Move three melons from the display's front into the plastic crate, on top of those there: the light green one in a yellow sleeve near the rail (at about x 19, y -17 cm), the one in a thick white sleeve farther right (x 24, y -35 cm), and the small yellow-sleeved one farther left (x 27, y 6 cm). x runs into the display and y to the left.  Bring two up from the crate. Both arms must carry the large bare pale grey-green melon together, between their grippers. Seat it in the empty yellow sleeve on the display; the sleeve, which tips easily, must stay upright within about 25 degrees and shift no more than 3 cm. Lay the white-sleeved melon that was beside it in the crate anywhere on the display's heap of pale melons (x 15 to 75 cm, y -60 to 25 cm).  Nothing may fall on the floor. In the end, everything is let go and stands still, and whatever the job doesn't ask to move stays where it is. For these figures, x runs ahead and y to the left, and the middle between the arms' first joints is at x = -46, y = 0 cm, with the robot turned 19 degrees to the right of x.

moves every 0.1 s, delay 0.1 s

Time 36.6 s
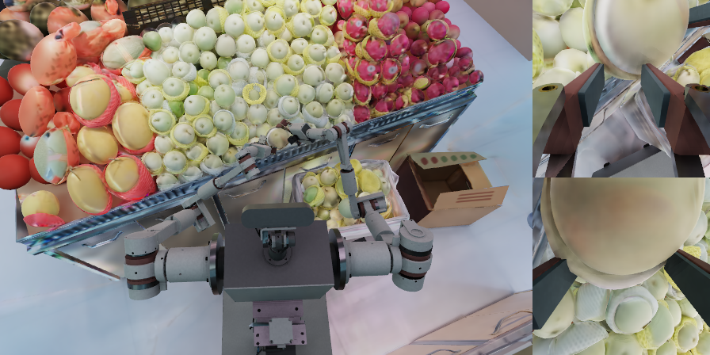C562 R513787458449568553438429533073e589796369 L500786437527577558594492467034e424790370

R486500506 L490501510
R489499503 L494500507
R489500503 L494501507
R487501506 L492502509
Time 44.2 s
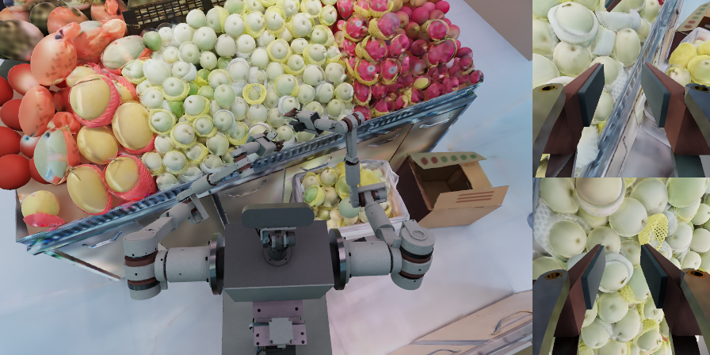C562 R520763458452563561451423542033e588788377 L516776438547564561567519428034e420787372

L544556495507516506500e512529470
L547562490508517506500e512530465
L549565484509518506500e513530462
L550567476511520506500e513528459
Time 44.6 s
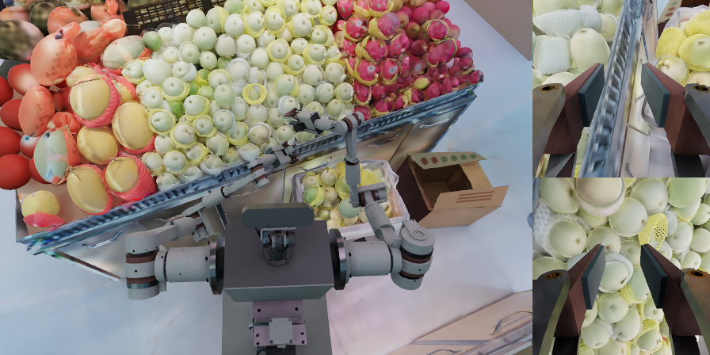C562 R520763458452563561451423542033e588788377 L537801436556562556543536417034e426799358

L548566468512520506500e512526457
L547565460512519505500e513523457
L545558456512518504500e512520458
L541554452512518504500e512516460
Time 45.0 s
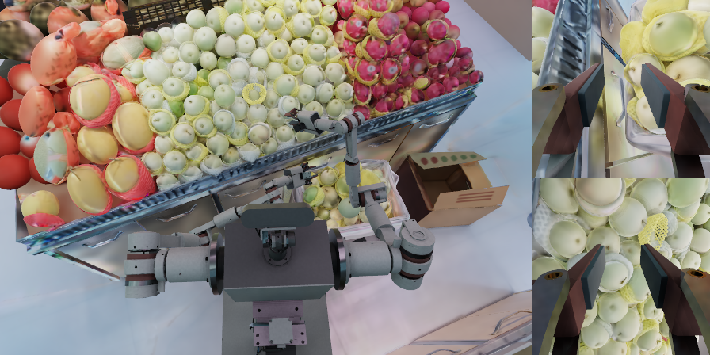C562 R520763458452563561451423542033e588788377 L558828421566556549514555418034e431809341

L536545452512517503500e510513463
L531537454510514502500e509510467
L525528460508511501500e507507474
L518519469506508500500e505505481
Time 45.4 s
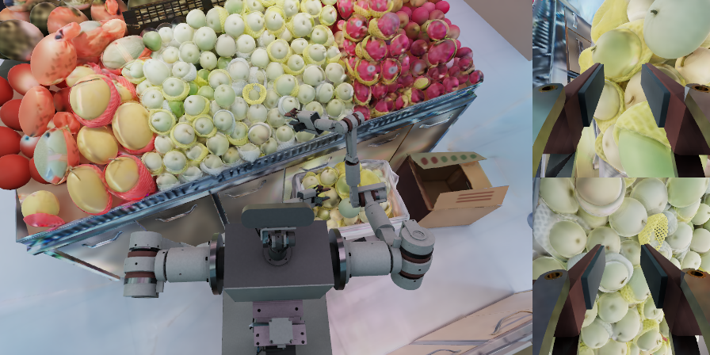C562 R520763458452563561451423542033e588788377 L573844403575551542493569428034e436814328

L510511481503505500500e503503488
L503505493e501501496
hold
hold
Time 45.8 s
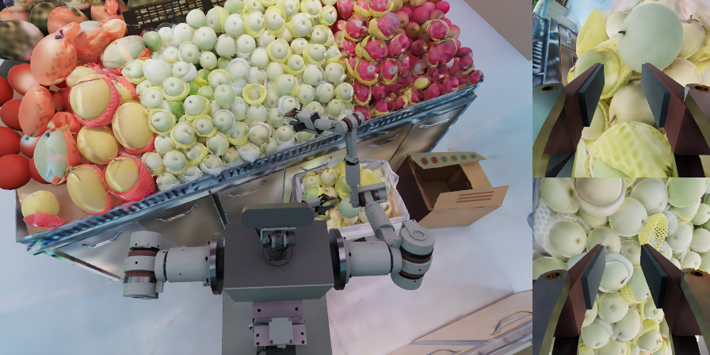C562 R520763458452563561451423542033e588788377 L576847398576551540490571430034e437815324

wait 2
R501503500e501502498
R504511499499499501500e504509492
R507521498499499503500e509517485
R511532497498498504500e513525476
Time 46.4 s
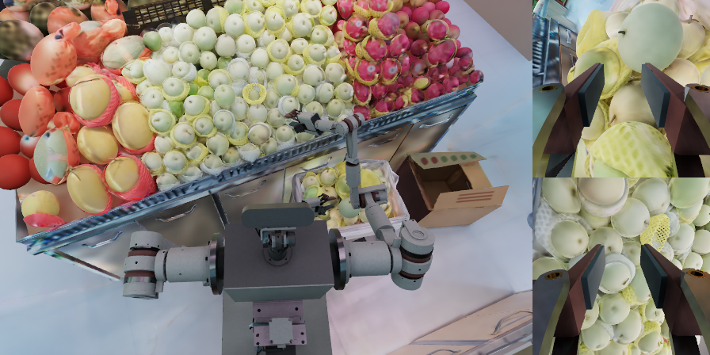C562 R521767458450563560452422541033e591792373 L576847398576551540490571430034e437815324

R516542494497498505500e517530467
R521549490497499506500e521534458
R526556485498499506500e524536449
R531559481498500507500e526535440
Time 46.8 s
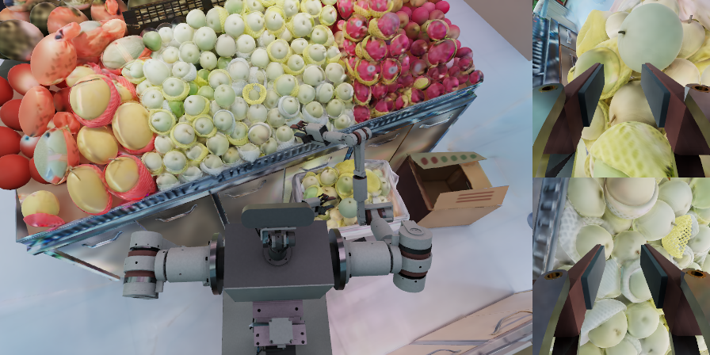C562 R530787454443559557458420542033e600805356 L576847398576551540490571430034e437815324

R537562476497501506500e527531433
R543563471498502506500e530526426
R548561466498504505500e532520419
R554559460498505503500e532512416
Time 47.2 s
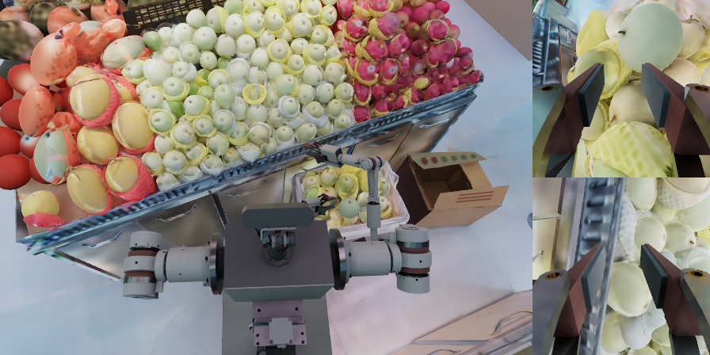C562 R547812443439555557467417544033e613816326 L576847398576551540490571430034e437815324

R557553456500506502500e532503413
R560548452499507501500e533493412
R561543449499507499500e533484416
R560535450500507497500e531476421
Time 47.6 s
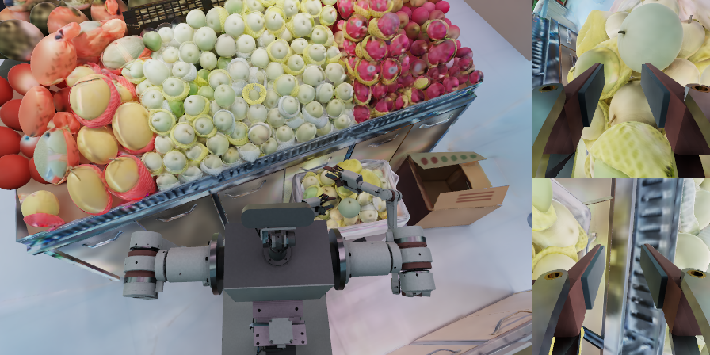C562 R573831425444552564473415546033e628814292 L576847398576551540490571430034e437815324

R558529449499507496500e529469427
R556522452499506496500e528464435
R552516456500505495500e526461443
R547511459500505494500e523460451
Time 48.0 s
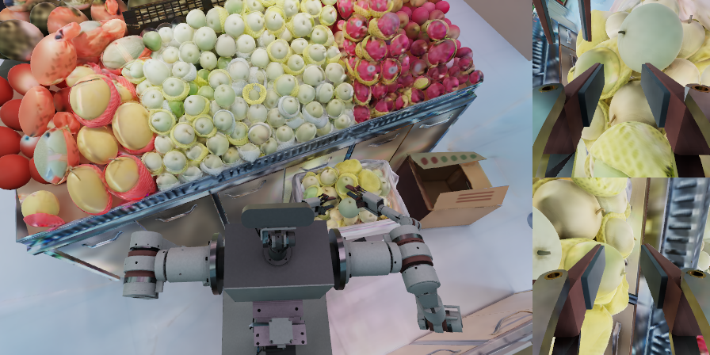C562 R598839407453554570472416547033e641801265 L576847398576551540490571430034e437815324

R540507464499504495500e520463460
R533505470498503496500e516466469
R526502477499503496500e513472477
R518501484500502497500e509479484
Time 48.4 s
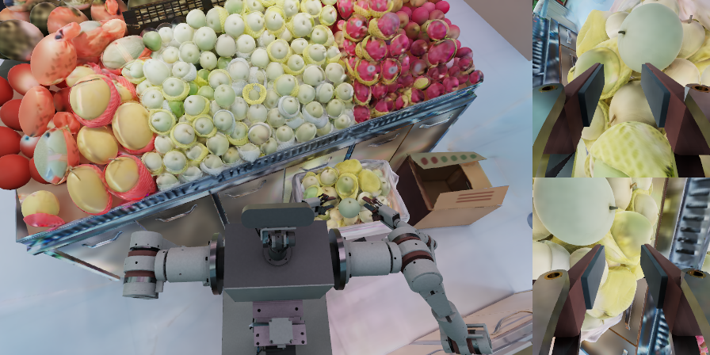C562 R614840395461557572469418549033e649788251 L576847398576551540490571430034e437815324

R510501490e506488492
R504500496e502495497
hold
hold
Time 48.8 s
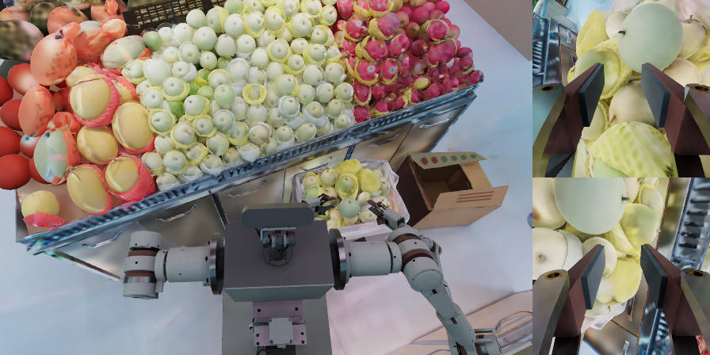C562 R616840393462558572469419549033e651783248 L576847398576551540490571430034e437815324

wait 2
R500506501 L501506500
R499511502 L503512499
R499511502 L503513499e511501483
R498512502e505500504 L503513499e512501480
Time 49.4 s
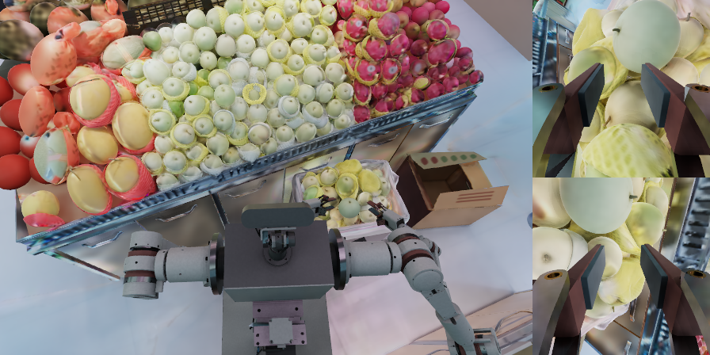C562 R616844393462558572468419549033e651784248 L576850398576550540489572431034e439815323

R498512502e508499505 L504513498
R499512501 L504514498
R499512502 L503514498
R499510502 L502511499
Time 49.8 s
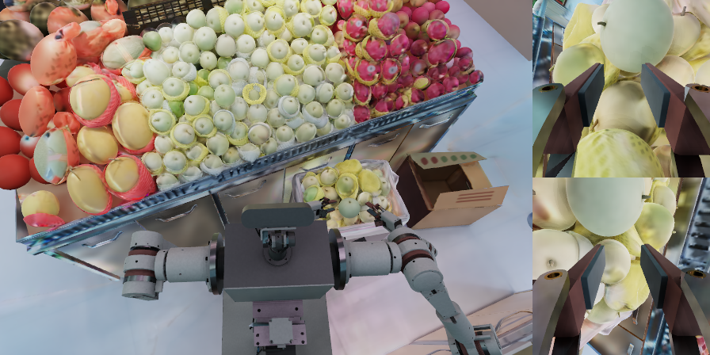C562 R616849394462558572468419549033e652785250 L578856397577550540490571430034e442815318

R498510504e508500506 L503510501e509498492
R498512505e511500508 L505512503e511498493
R498513505 L505513503
R498512506 L505512504
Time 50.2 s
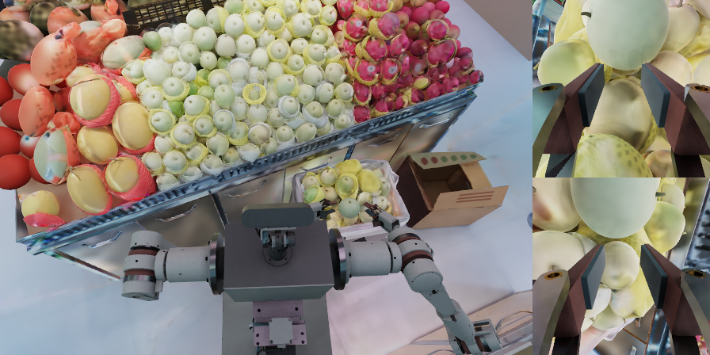C562 R615854395462558572468419549033e653786252 L580862398576551540490571430034e445815317

R499506504 L503506502
R499505504e510498506 L503505502
R499508506e512498509 L505508504
R498507505 L504507504
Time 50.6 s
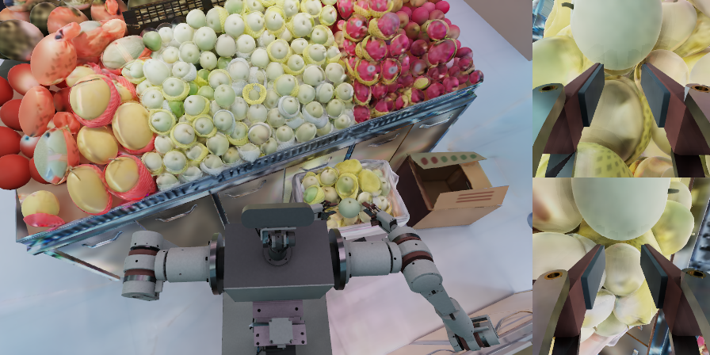C562 R615858397462558572468419549033e654787255 L582866398577551539490570429034e448814317

R497505504 L504504503
R497504503 L505502501
R496502502e511496506 L505501501
R495501501e514493505 L505498500
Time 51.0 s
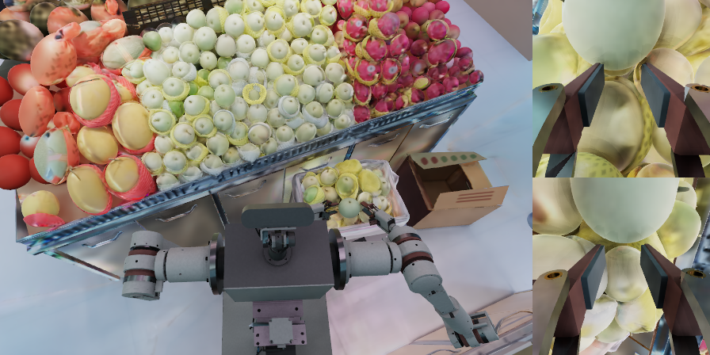C562 R613859399463558572469419549033e655788257 L583867399576551540490570429034e450812318

R493501499 L506496499
R493501499 L507494498
R494501498 L506493498
R494501498e508495502 L506493498
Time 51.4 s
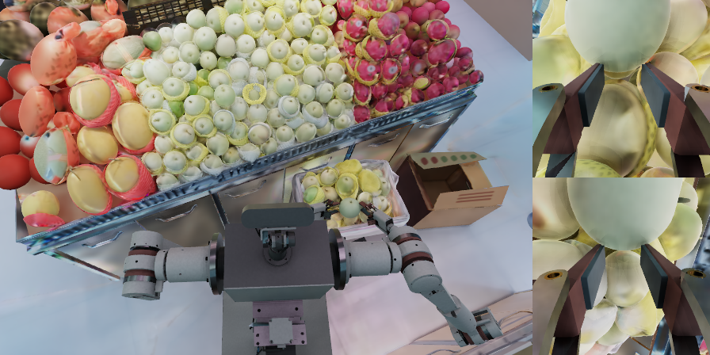C562 R612860399464558573469419549033e658786258 L585866400576552540490569429034e451812319

R494501498e511493504 L506493498
R495499496 L504493498
R495497496 L503492497
R495493496 L503489496
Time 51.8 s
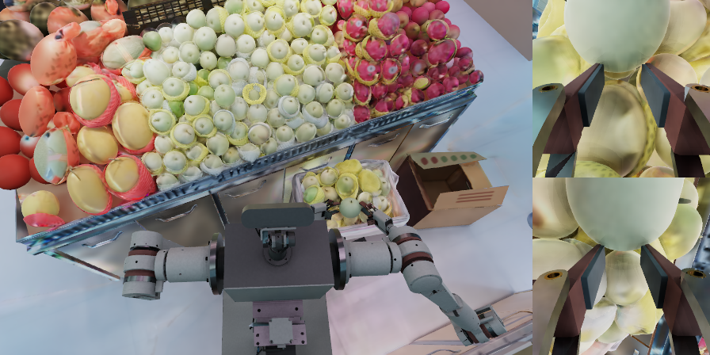C562 R612859399465558574469419549033e660784258 L585865399575553540490569428034e450812320

R495490495 L502486495
R495486494e509489497 L502483493
R495484492e509487495 L502480492
R495482490 L501477491
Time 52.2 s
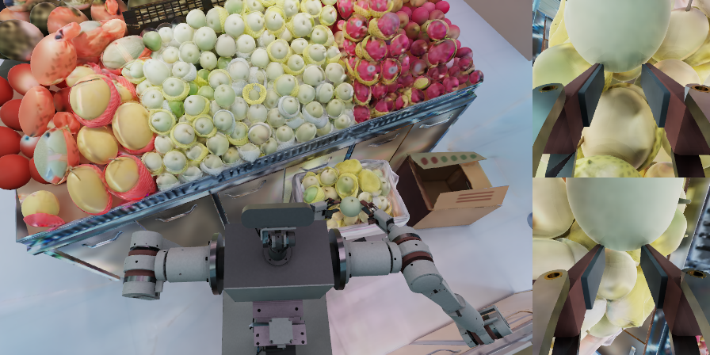C562 R612853398465557574469418548033e662781257 L584859398574553541489569429034e450812319

R494480490 L501475491
R495488494 L502484494e503501490
R497497497 L503494497e504500492
R496501498 L503497498
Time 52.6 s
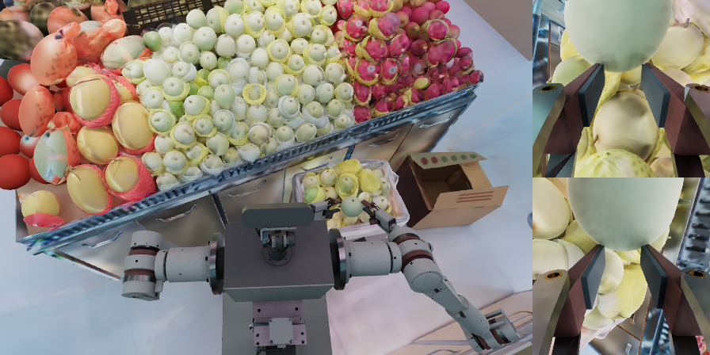C562 R611848395465558574469418549033e664778254 L584854396574553541489569429034e449813317

R496500499 L503496499
R497500499 L503496499
R496501498 L503496498
R496500498 L503496498
R496500498 L503496498
R496492500 L501488500
R496483501 L500479502
R489478508 L495473508502500500500
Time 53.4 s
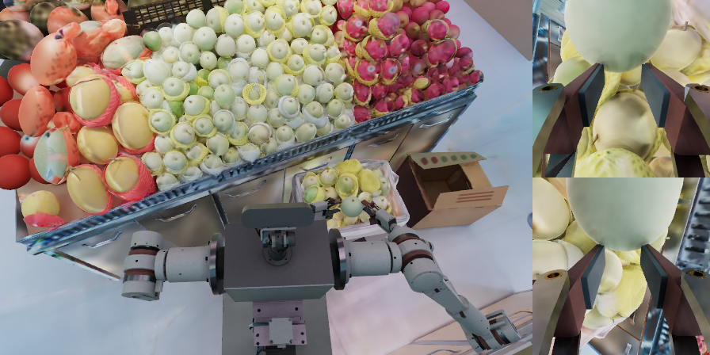C562 R611845395464558573469419549033e663779255 L584851396574553540490569428034e449813317

R483476514 L489472513
R480474519501498499500 L487472515501498500500
R479475521 L485474516501497501500e500500501
R478475522 L485474516501497502500
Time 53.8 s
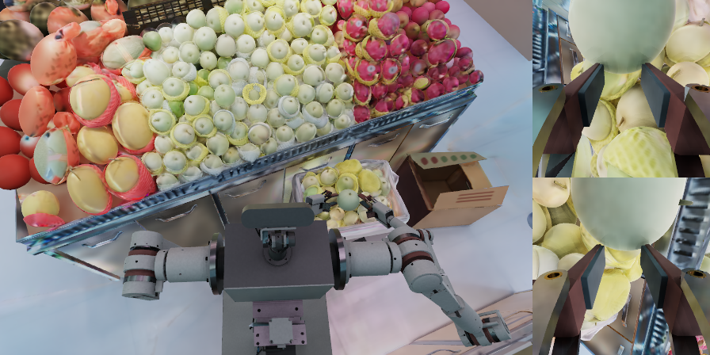C562 R604836402464559572467420550033e659786260 L576841403572555543491569428034e447813320

R477475522502498500500 L485474517501497502500
R477475522503498500500 L484474517502497501500
R476476521 L484475517502497501500
R476477521501498500500 L484476516501496502500
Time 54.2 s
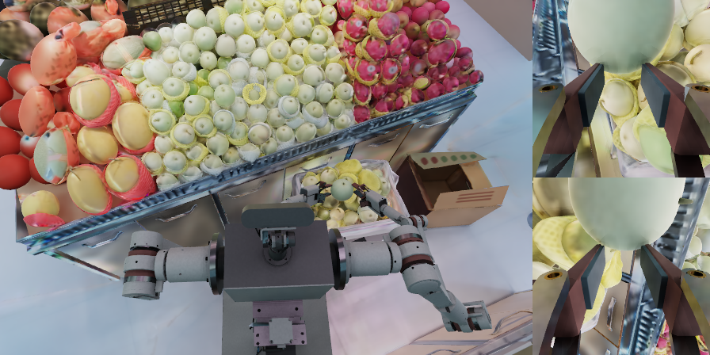C562 R595826411464558573467419548033e654796272 L568831410567557548493569428034e447812322

R476476522502497500500 L484475517501496503500
R476476522502498500500 L485475517501496502500e498495519
R476477522502498501500e483521539 L484475517502496502500e496495521
R475476522502497501500 L484475517502496503500
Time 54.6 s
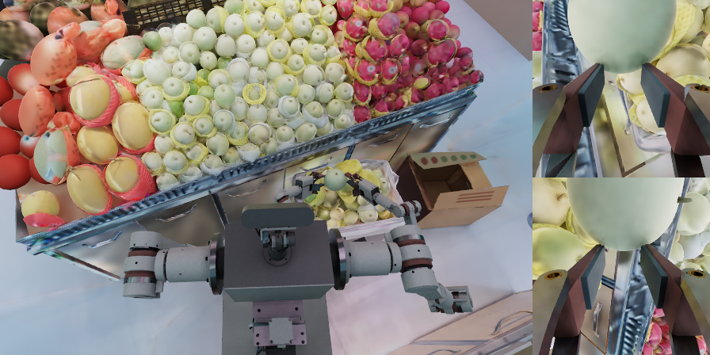C562 R586817420462557573466418547033e649805288 L559822418560560554496569428034e447811328

R476477521 L485476517501496503500
R476476522502498500500 L485476517501496503500e500492522
R475477522503497500500 L484475518502495503500e497491525
R475477522503498500500 L484475518502495503500
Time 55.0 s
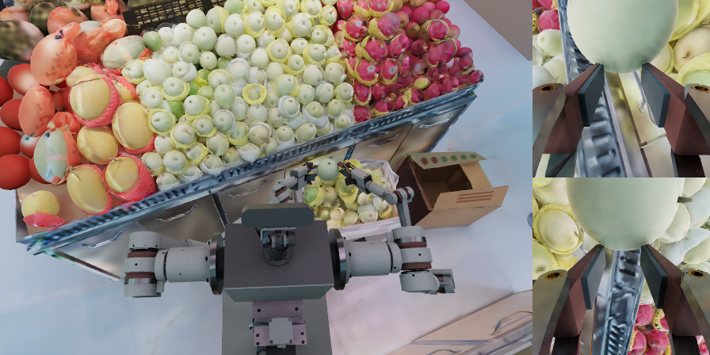C562 R577809429461556573465418545033e642811305 L550812426551563559499569428034e448807336

R475477521502498500500 L485475517501496503500
R475477521502497500500 L485476517501496503500e499488525
R475477522502497500500 L485476517501495502500e495486529
R475477521 L484475518502495503500
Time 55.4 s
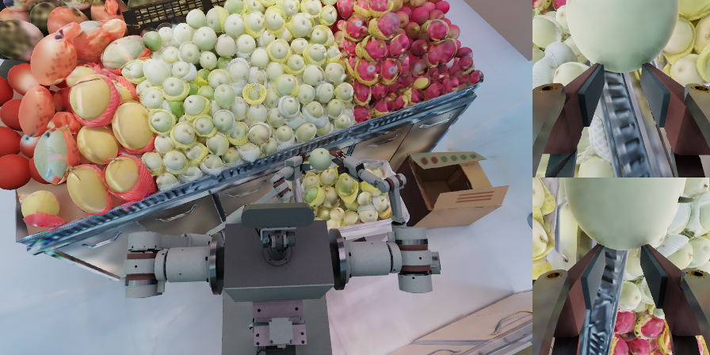C562 R568800438460555573464417543033e634812322 L541803433543565563502569427034e448803345

R475477521502498501500 L485475518502496503500
R475477521502497501500 L485476518501496503500e497483527
R475478520 L485476518501496503500e494480531
R475477521e476494536 L485475519502496503500
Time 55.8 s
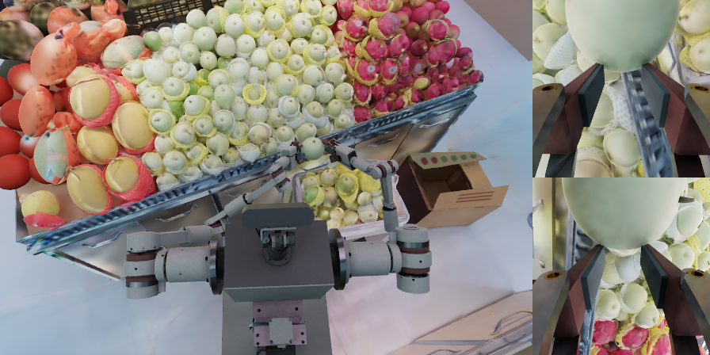C562 R559791448459554573463417541033e626811338 L533794441534566567505569428034e447796355

R475476521502498501500e476492533 L484476518501496503500
R474477520502497501500 L485476518500496503500e494478528
R475478520 L485476519501496502500e489476531
R475477520502498500500 L483475520502497502500
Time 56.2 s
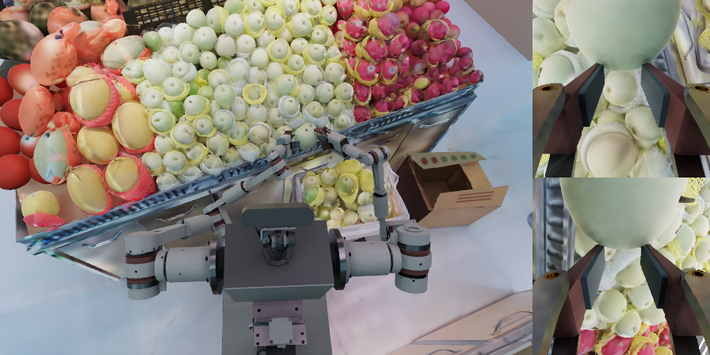C562 R550782457457553573463416539034e617807352 L524784449525568569508570429034e445788365

R474477519 L484477519501497502500
R474478519 L485477519500497502500e490476525
R474477520501498501500 L484477519500497502500e486473528
R475477519501497501500 L483475521502498502500
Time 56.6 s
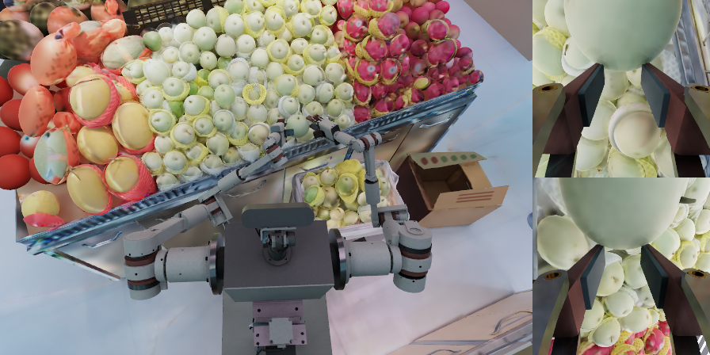C562 R541774466457552574463415538034e609800364 L515775457519569570510570429034e441779375

R475478519 L484477520501498502500
R474478519 L484478519e484476521
R474477519 L484477520e477475522
R477479516 L484479520
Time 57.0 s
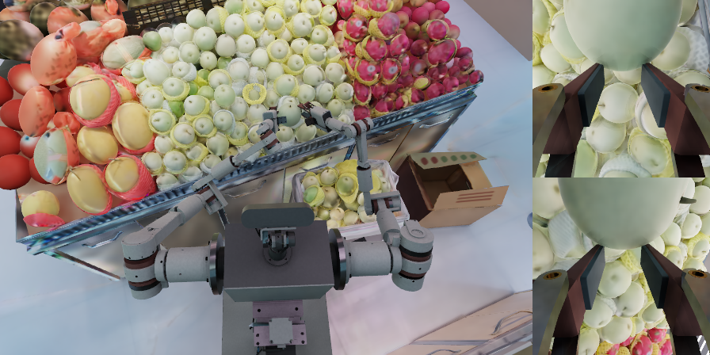C562 R532765475456552573462415537034e601793373 L506766465515569570511570429034e436770382

R479483513 L488482516
R487491506e486494506 L495490508
R493496500e491500500 L501497502e492494505
R495498498 L504499499e493495504
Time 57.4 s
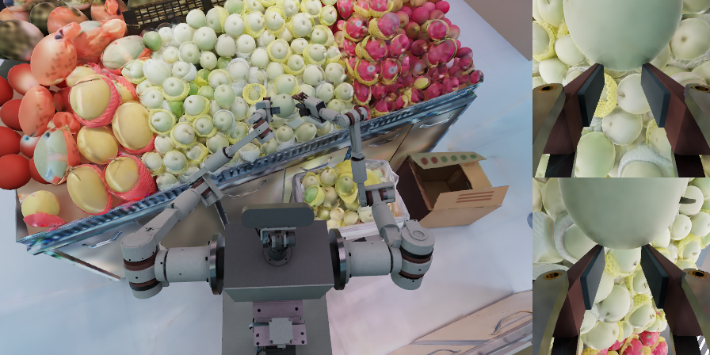C562 R528761479456552573462415537034e596788378 L502762469515569571511570429034e432765385

R496499498 L503499499
R495499498 L503499499
R495499497 L503498499
R496499497 L504499499
R496499498 L504499499
R495500498 L503499499
R493493501 L501493502
R491487503 L499486505
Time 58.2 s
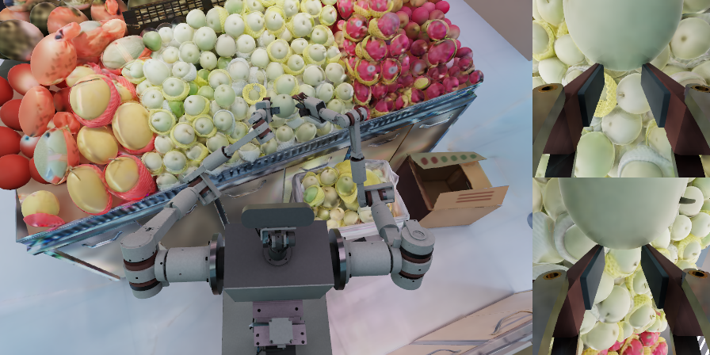C562 R528760479456552573462415537034e595788379 L502761470515569571510570429034e429763387

R489489506 L497488507
R487494508 L496494509e484488509
R486496508e483496502 L495496509e482487509
R486496507e481497501 L493495510
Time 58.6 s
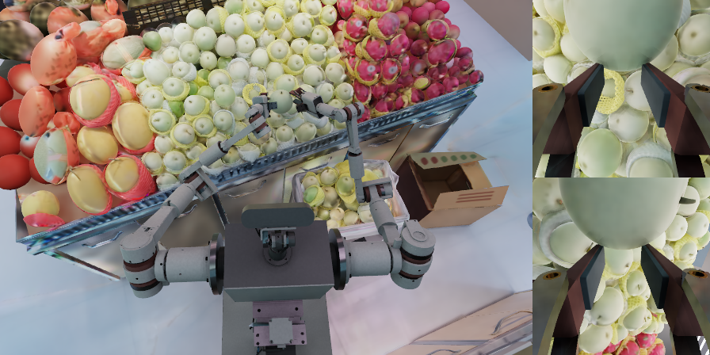C562 R524757483456552573462415537034e592784381 L499758473515569571511570429034e426760389

R486496505 L495496509
R487497507 L496497508
R486498508 L495497509
R486498507e485496501 L494497510e489494504
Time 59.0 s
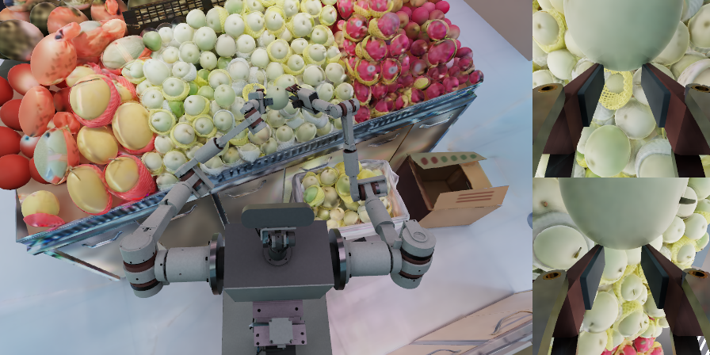C562 R520756487456552573462415537034e587782382 L495758477515569571510570429034e422757390

R486497507e483496500 L495497509e489493504
R485497508 L494496510
R486498508 L495497510
R487497506 L496497508
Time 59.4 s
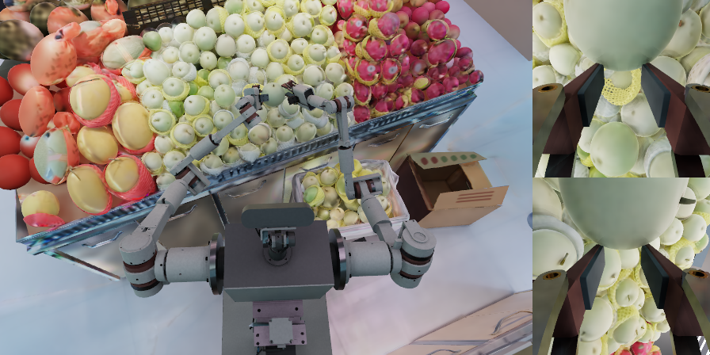C562 R516756492456552573463415537034e582780383 L491757482515569571510570429034e419755391

R487498506 L496498508
R486498507 L495498509
R486498508 L495498510
R486498508e487494501 L495497510
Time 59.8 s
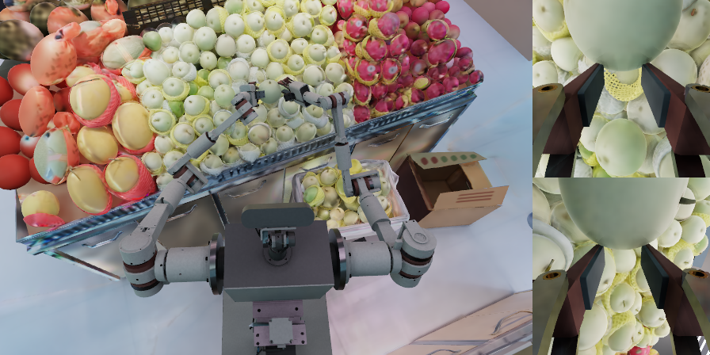C562 R512756496456552573463415537034e579777384 L487757486515569571510570429034e417754392

R486498508e487494501 L495497510
R485498507 L495498510
R486498507 L495498509
R489498504 L498498505
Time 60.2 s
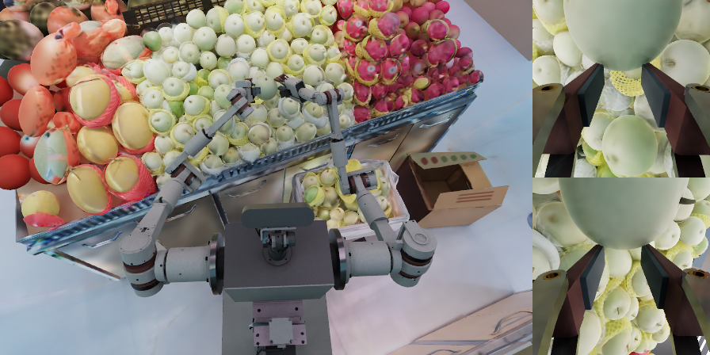C562 R508756500456552573463415537034e576774386 L483756490515569571510570429034e415753392

R489499504 L498499506
R487500507 L496500509
R486501507 L495500510
R486500507 L495500509
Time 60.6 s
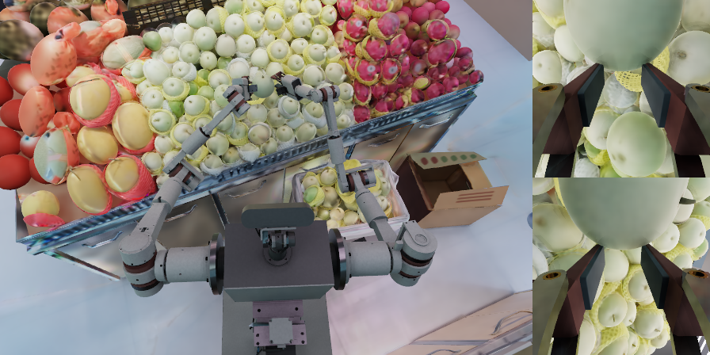C562 R505756504456552573463415537034e574771387 L479757494515569571510570429034e413753392

R485500507 L495500509
R486501508 L496500510
R486501508 L496500510
R489499503 L499499505e503503499
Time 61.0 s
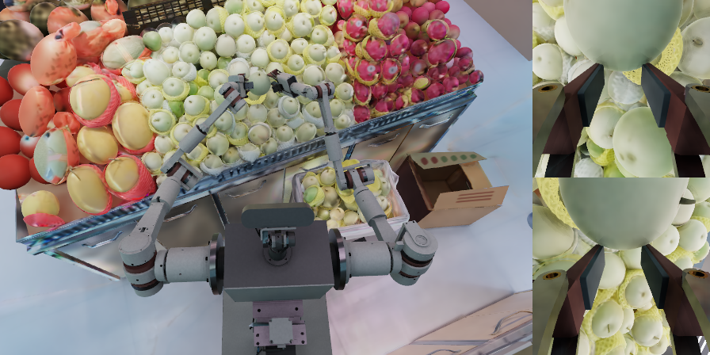C562 R501757508456552573463415537034e572768388 L475758498515569571510570429034e411753392

R491503502 L500503504e503507498
R490508504 L500508505
R489510504 L498509506
R489509504 L498508506
